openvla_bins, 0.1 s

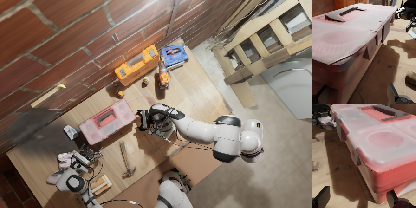R -158 129 1288, -86 18 47, -15 -98 10, 90. L -422 286 1271, 52 -69 51, 82 56 -8, 90. Camera 1373, 0 -8 -100

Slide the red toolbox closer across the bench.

136 128 129 128 128 127 254 132 130 129 127 128 130 255
